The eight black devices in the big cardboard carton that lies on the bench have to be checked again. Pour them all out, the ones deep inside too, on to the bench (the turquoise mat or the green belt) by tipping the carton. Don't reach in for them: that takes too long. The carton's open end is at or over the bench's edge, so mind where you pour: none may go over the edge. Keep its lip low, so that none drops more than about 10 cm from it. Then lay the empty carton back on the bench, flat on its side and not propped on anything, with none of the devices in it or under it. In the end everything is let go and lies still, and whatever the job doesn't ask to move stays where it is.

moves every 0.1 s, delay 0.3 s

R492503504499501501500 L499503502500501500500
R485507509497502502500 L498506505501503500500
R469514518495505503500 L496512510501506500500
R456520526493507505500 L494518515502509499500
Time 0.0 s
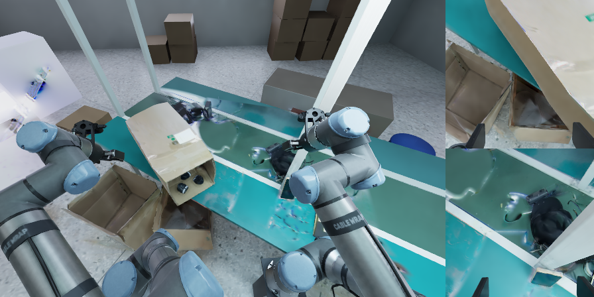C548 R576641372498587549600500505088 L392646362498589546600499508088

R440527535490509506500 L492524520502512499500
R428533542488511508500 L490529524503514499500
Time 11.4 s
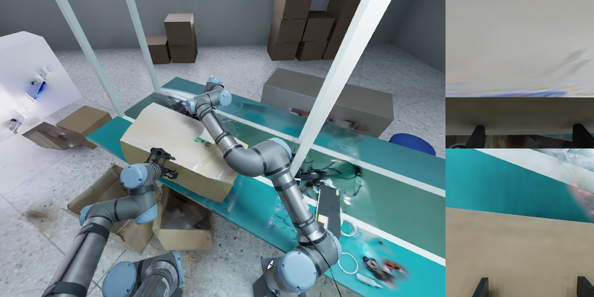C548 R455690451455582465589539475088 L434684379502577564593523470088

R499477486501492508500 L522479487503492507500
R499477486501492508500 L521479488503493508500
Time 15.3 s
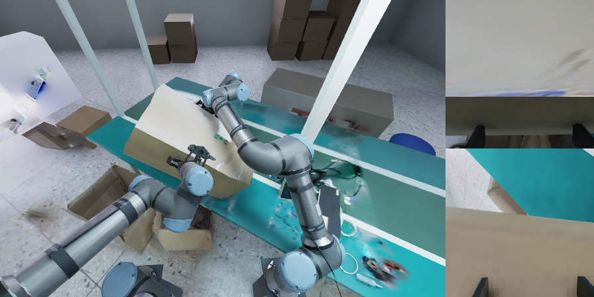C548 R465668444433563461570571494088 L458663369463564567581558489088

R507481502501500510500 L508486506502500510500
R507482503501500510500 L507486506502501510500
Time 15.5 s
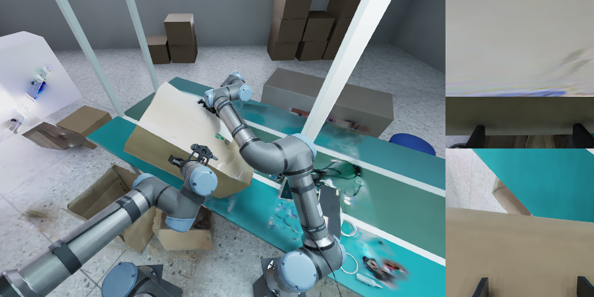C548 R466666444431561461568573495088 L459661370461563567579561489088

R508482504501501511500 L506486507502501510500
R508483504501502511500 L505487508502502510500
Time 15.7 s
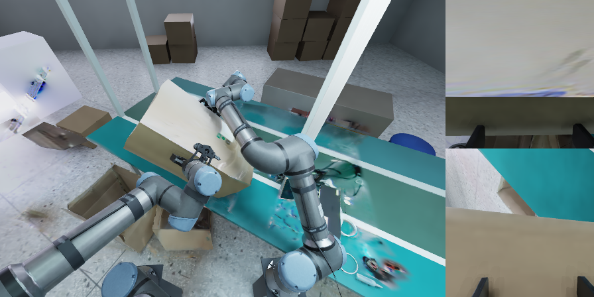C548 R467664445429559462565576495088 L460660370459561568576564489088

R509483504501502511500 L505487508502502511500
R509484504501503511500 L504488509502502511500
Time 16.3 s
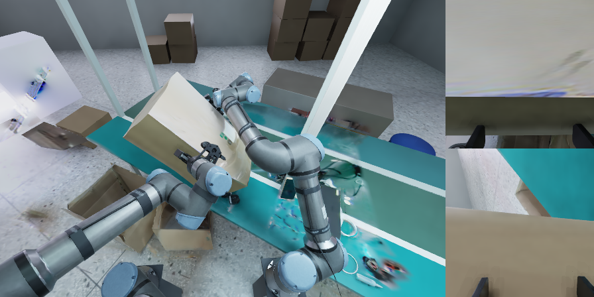C548 R471660447421549464554584494088 L463656372453553570567573489088

R512485502501504511500 L504489507503503510500
R511486501502504510500 L503488506503503509500
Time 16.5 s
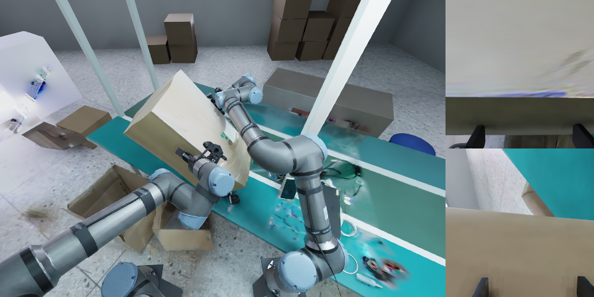C548 R472658448418546466551586494088 L463655373451551571564576489088

R509486500501503509500 L502489505503503508500
R507485500501503507500 L499488504503503507500
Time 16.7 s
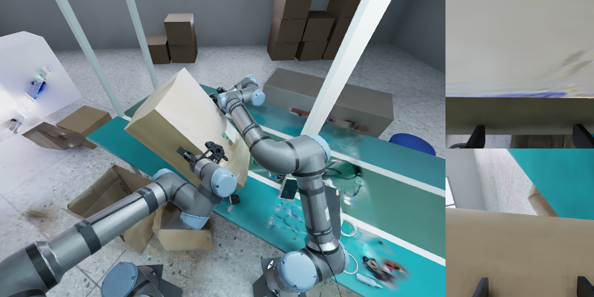C548 R474657448415542468546588493088 L464654374450548572560579489088

R504484499501503506500 L497487503502502506500
R501483499501503505500 L494485502502502505500
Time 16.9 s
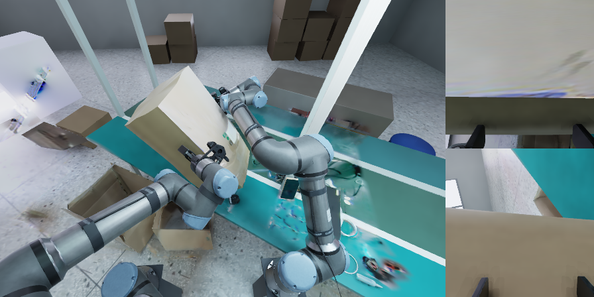C548 R475656449413539470542590493088 L464652375449545573557582489088

R499482499501502504500 L492484502502502504500
R497480499501502503500 L490482502501502502500
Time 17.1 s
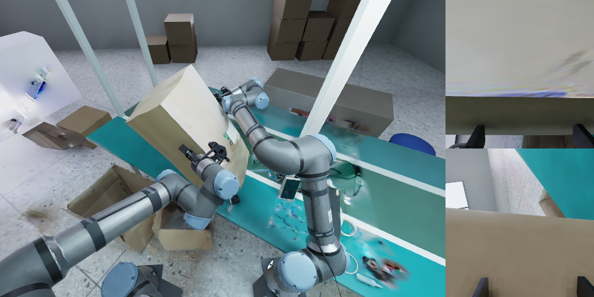C548 R476654449411536471539592493088 L465651375449543575554583489088

R495479499 L488481502
R494478499 L488480502
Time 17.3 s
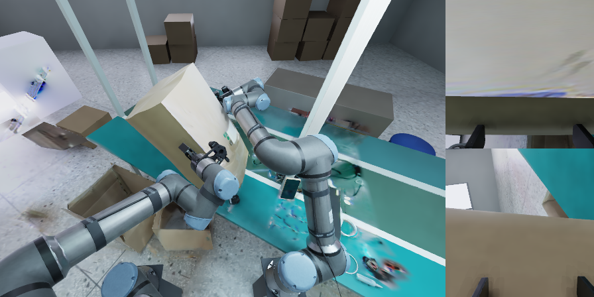C548 R477653449410534473537592493088 L464650376449541575552585489088

R493479498500501501500 L489480502501501500500
R494480498 L491482502
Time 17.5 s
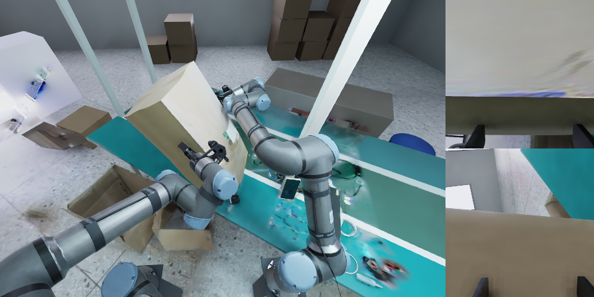C548 R476650450409533474536593493088 L463647376449540576551586489088

R495482498 L493484502
R496486498 L495488502
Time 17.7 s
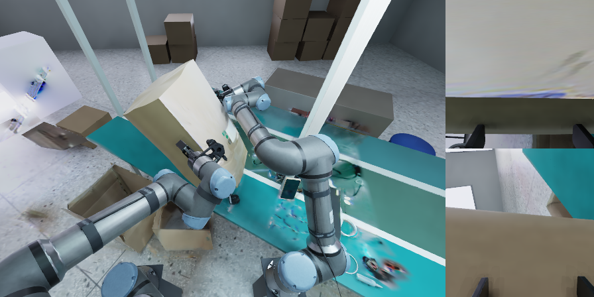C548 R476649450409533474536593493088 L462646376449540576550586489088

R497489497 L497491501
R497492497 L498494501
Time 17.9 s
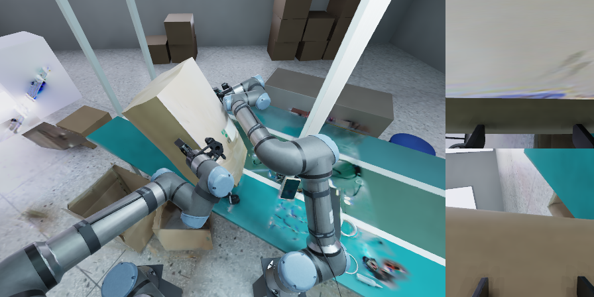C548 R476647450409533474536593492088 L461644376450540577550586488088

R497494496 L499495501
R497495496 L499496501
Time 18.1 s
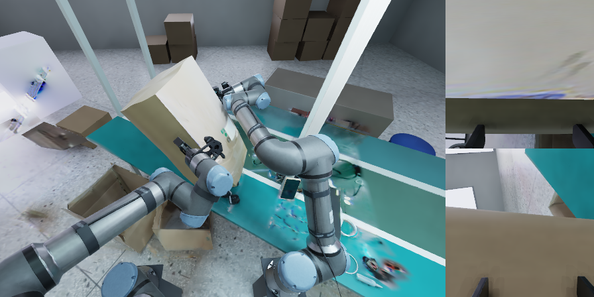C548 R475646450409532475535593492088 L461643377450540577550586488088

R497495496 L499496501
R497495496 L499497501
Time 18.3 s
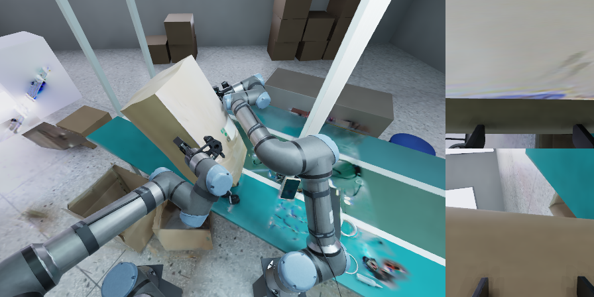C548 R475645450409532475535593492088 L460642377450540577550586488088

R497496496 L499497501
R497496497 L499497501
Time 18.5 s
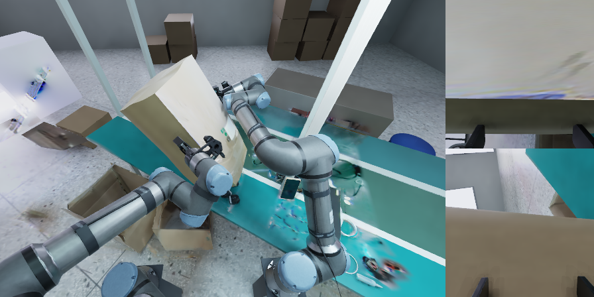C548 R475645450409532475535593492088 L460642377450540577550586488088

R497496497 L499497501
R497496497 L499497501
R497496497 L499497501
R497494497500500499500 L497495501500501499500
R496492497500501498500 L495493501500501498500
R495489498500502495500 L492489502500502495500
R495486498499502494500 L489486503499502494500
R494483499499504492500 L484483504499504491500
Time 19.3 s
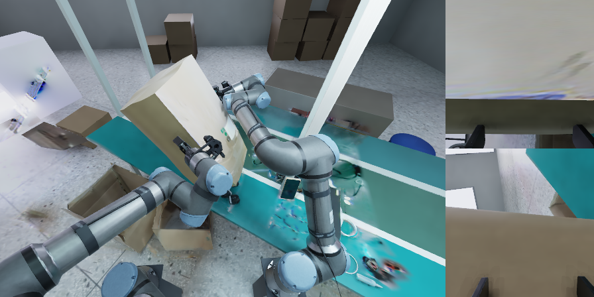C548 R475645450409533475535593492088 L460642377450540577550586488088

R493481499498504490500 L480481505498505490500
R492483499497505490500 L478482506498505489500
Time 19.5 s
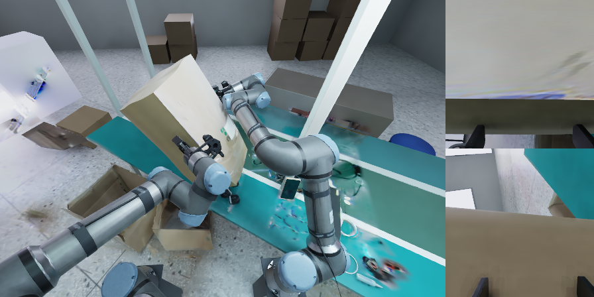C548 R475644450409534476537593491088 L460641377451541577551585487088

R491484499497505490500 L478484506498505489500
R491486499497505490500 L478485507498505490500
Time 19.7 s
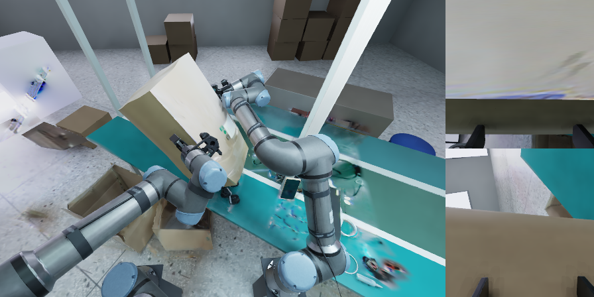C548 R475643450410537477540591490088 L458640377454543577554583486088

R492487499498505492500 L480488506498505491500
R492489499498505492500 L480489506498505492500
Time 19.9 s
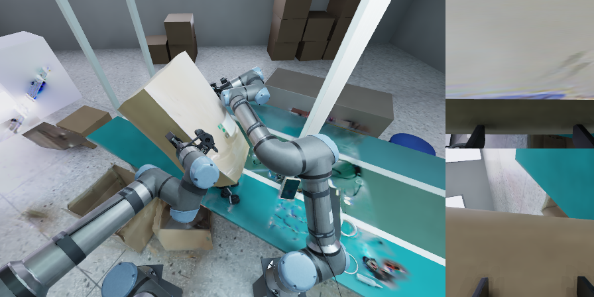C548 R474641451411540478543589488088 L456638378457546578557580483088

R492491499498505493500 L479491507498505492500
R492492499498505493500 L479492507498506492500
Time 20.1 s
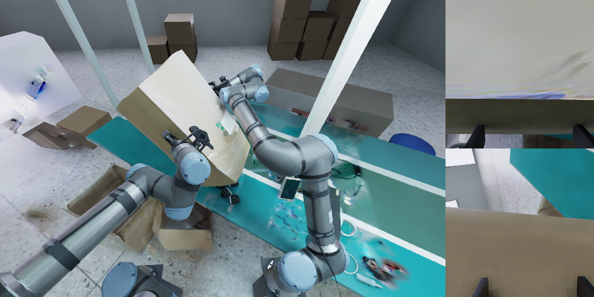C548 R473640451412544480547587485088 L453636379461549578560578481088

R491493499498505493500 L478493508498506492500
R492493499498505493500 L479494507498505492500
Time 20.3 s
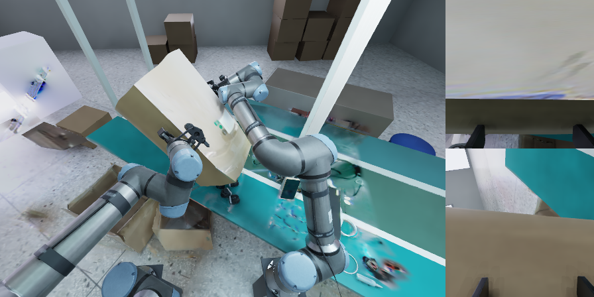C548 R473639451414547481550585483088 L451635380464551578562575479088

R491495499498505493500 L479496507498505493500
R491496499497505493500 L479498508498505493500
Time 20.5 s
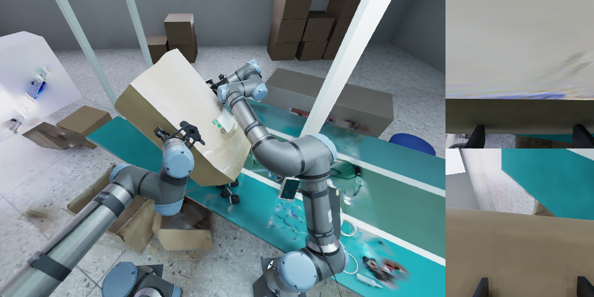C548 R472639452415549483552583481088 L448635381468554578564573476088

R491497499497505494500 L478500508498506493500
R491498499497505494500 L478501509498506493500
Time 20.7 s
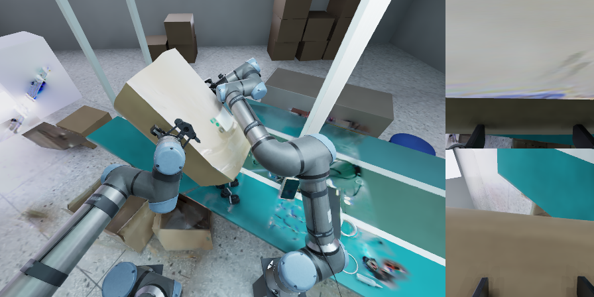C548 R471639452416551484554582479088 L446634382472555578566571474088

R491499499497505494500 L477501509498506493500
R490499499497506494500 L477501509498506493500
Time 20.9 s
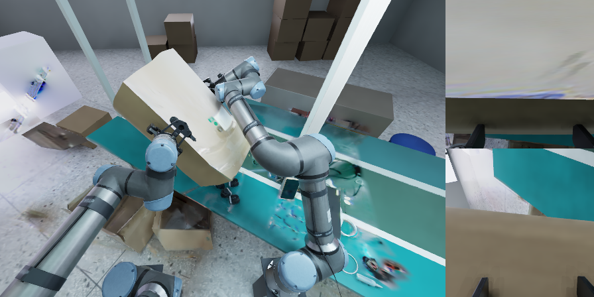C548 R471639453417554485556580477088 L443634383475557578567568471088

R490499499498505494500 L478501508498506494500
R490501499498505494500 L479502509498506494500
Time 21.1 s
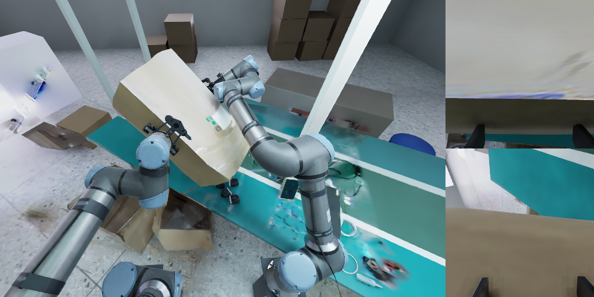C548 R470639453418556487557578474088 L441634384479559578568566469088

R491501498498505494500 L479504509498506494500
R491502498497505495500 L479505509497506494500
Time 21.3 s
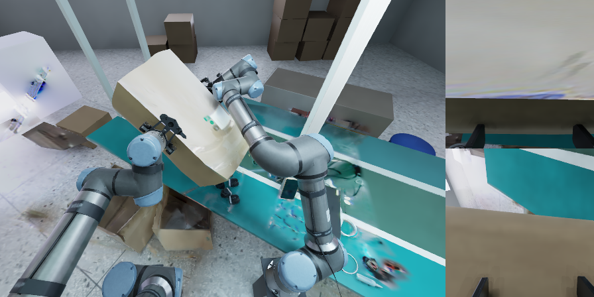C548 R469640453420558488559575471088 L437634385483561578569563466088

R491502498497506495500 L479505510497506494500
R491502498497506495500 L479505510497506494500
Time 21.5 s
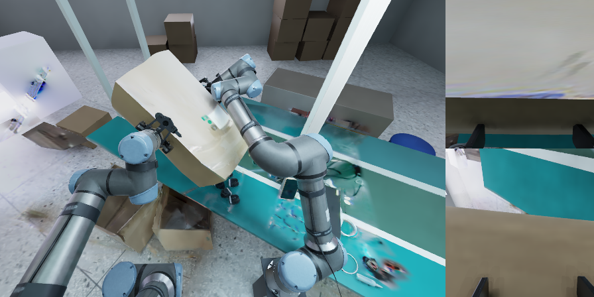C548 R468640454421560489560574469088 L435635387487562577570561463088

R491502498497506495500 L479505510498506494500
R491503498497505495500 L480504510498506495500
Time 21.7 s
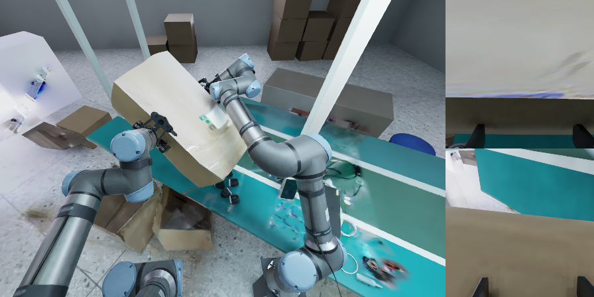C548 R467641454422562490561572466088 L432636388490564577571559460088

R491503498498504496500 L482503509498505495500
R491503498498504496500 L483504510498505496500
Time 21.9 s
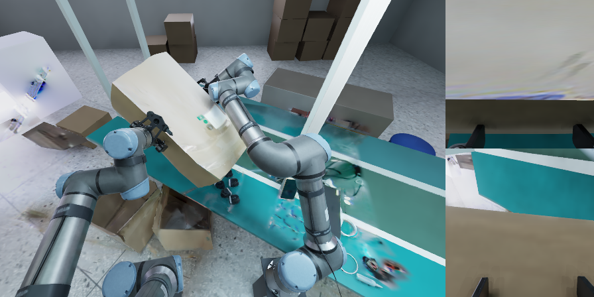C548 R467641454423563491561570464088 L430637389493565576571557458088

R491504498498505496500 L483505510498505496500
R491505498497505496500 L482507511498505496500
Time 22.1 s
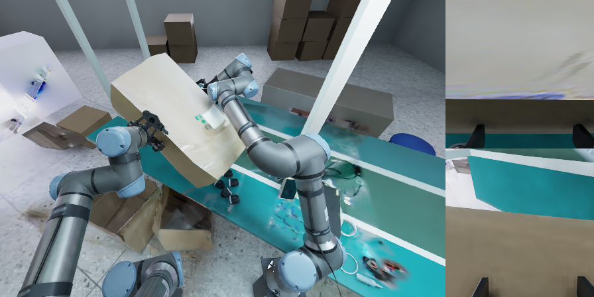C548 R466642454424565493562568461088 L428637390496566575571555456088

R490507498497505496500 L482507511498506495500
R490507498497505496500 L481508512498506495500
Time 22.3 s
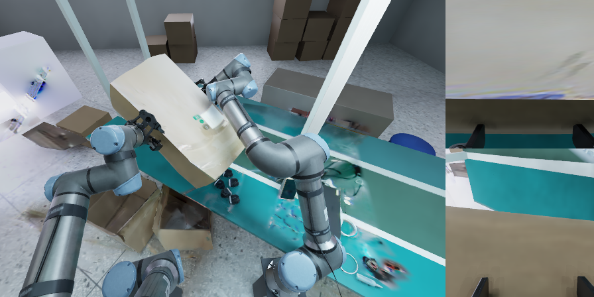C548 R466643455425566493562567459088 L426638391499567575571553454088

R490507498497505496500 L481508512497506495500
R490507498497505496500 L481508512497506495500
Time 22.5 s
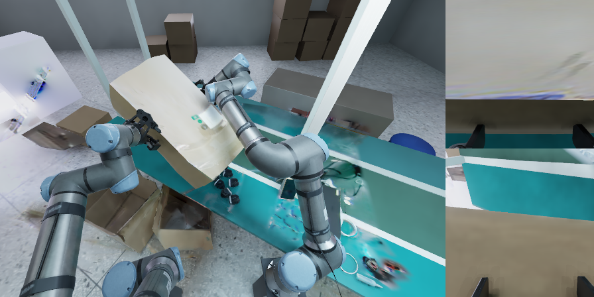C548 R465644455426568495563565457088 L423639393502568574571551451088

R490507497497504496500 L483507511498506496500
R490508497497504496500 L483508511498505496500
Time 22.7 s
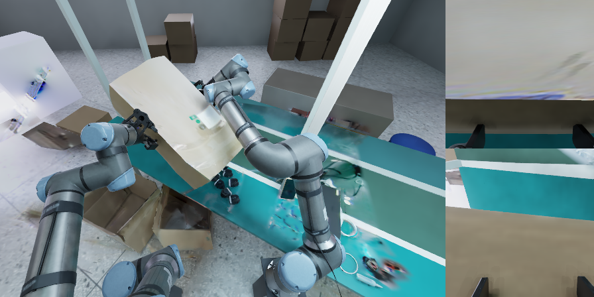C548 R464645455427568495563564455088 L422640394504568573571549449088

R490509497496504496500 L484508511498505496500
R490510498496505497500 L483509512498505496500
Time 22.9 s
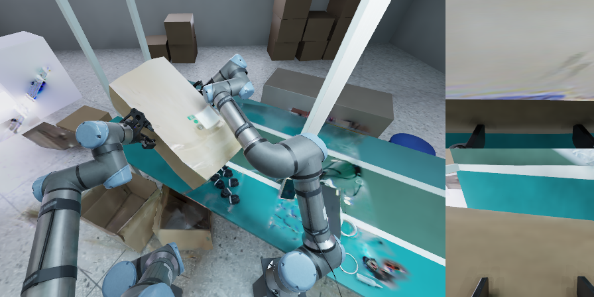C548 R463646455428570496563562453088 L419641395508569572570547447088

R490511498496505497500 L483509512498506496500
R489511498497505497500 L483509512497506496500
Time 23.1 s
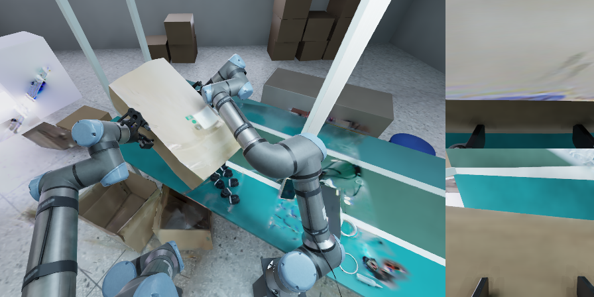C548 R463647456430571497563560450088 L417643396510570571570545445088

R489512498497505497500 L483510512497506496500
R489511498497505496500 L483510512497506496500
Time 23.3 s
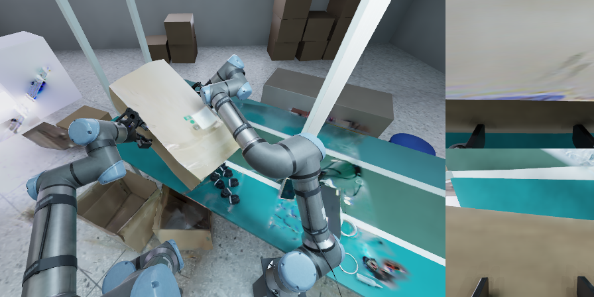C548 R462649456431572498562558448088 L415644398513571569569543442088

R490510498497504497500 L485509511498505496500
R490511498496504497500 L485510512498505496500
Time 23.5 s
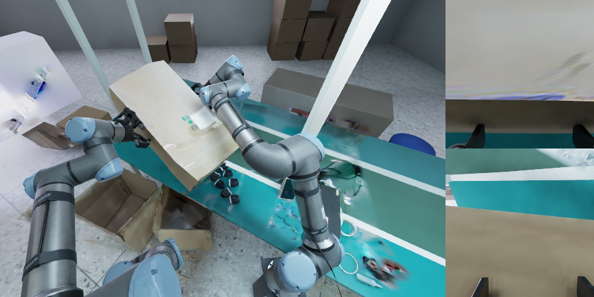C548 R462650456431573498562557446088 L413645399515571568569542441088

R490511498496504497500 L486510512498505497500
R490512498496504497500 L485511512498506497500
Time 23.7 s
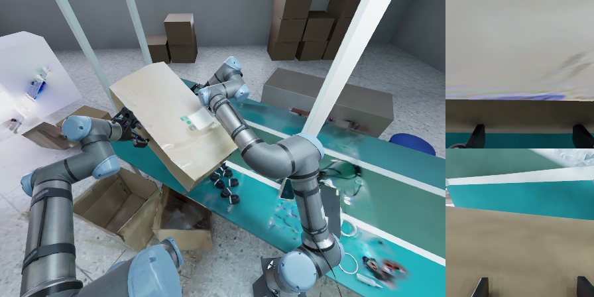C548 R461651456433574499561555444088 L411647401518572567568540438088

R490512497497504497500 L485512513497506497500
R490512497497504497500 L485512513497506497500
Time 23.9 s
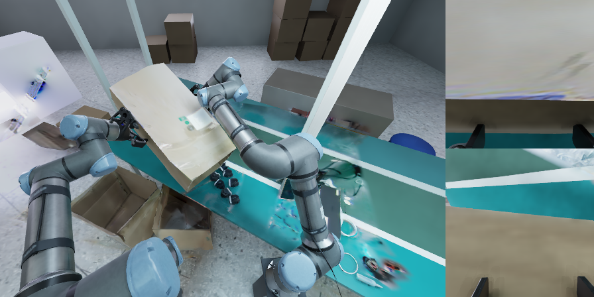C548 R460653456434575499561554442088 L409648402521573565567538437088

R489512497497505497500 L485512513497506496500
R489513497497505497500 L485512513497506496500
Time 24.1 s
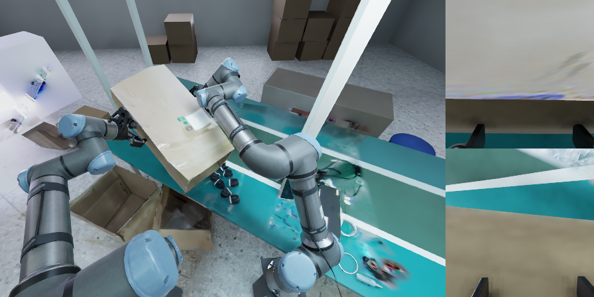C548 R459655457435576499560552439088 L407649404523573564566537435088

R489512497497504498500 L487511512498505497500
R490512498497504498500 L487511512498505497500
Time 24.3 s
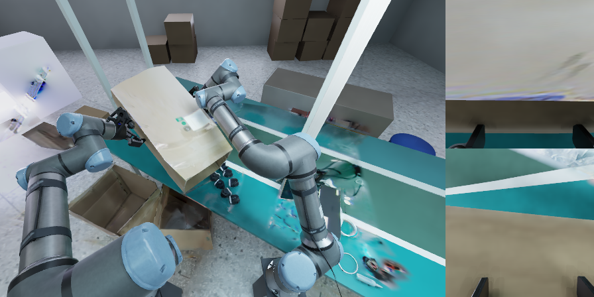C548 R459656457436577500560550438088 L405651405525574562565535432088

R490513498496504498500 L487512512498505497500
R490513498496504498500 L487512513498505497500
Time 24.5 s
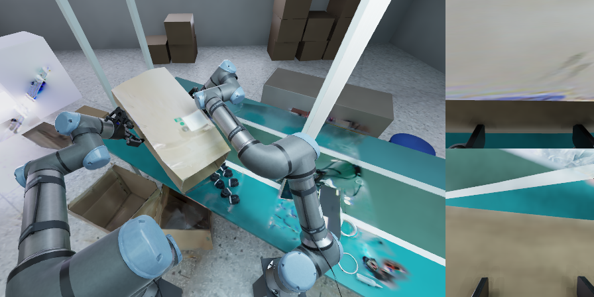C548 R458658457437577501559549436088 L403653407528575561564533430088

R489514497496504498500 L487513513497505497500
R489514497496504498500 L487513513497505497500
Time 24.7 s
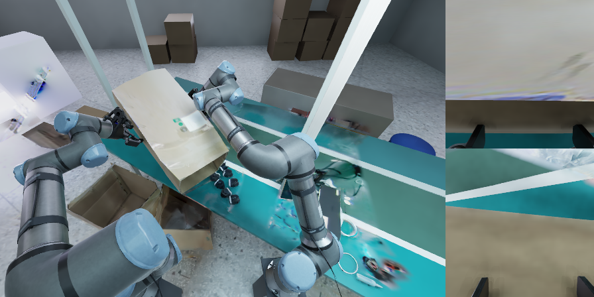C548 R457660457438578501558547433088 L401655408530575559563531428088

R489514497497504498500 L487514513497505497500
R489514497497504498500 L487514513497505497500
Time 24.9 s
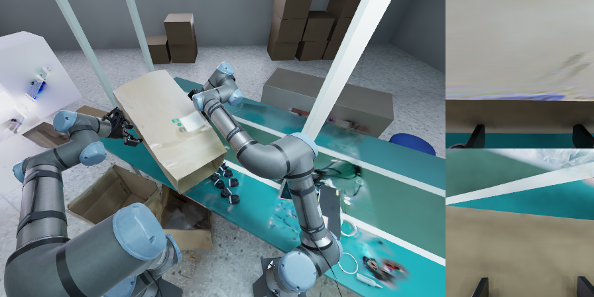C548 R457661458438579501557546432088 L400656410532575558562530427088

R489513497497504498500 L488512512498505497500
R489513497497504498500 L489513512498505497500
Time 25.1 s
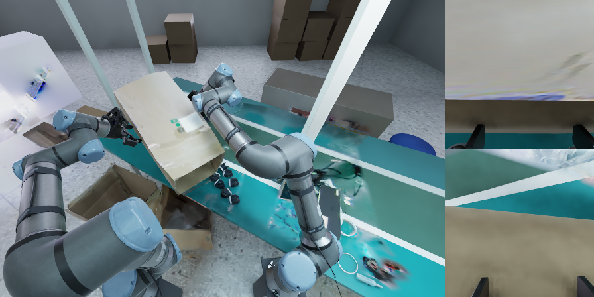C548 R456663458439579501556544430088 L398658411534576556560528425088

R489514497497504498500 L489513513498505497500
R489514498496504498500 L489514513497505497500
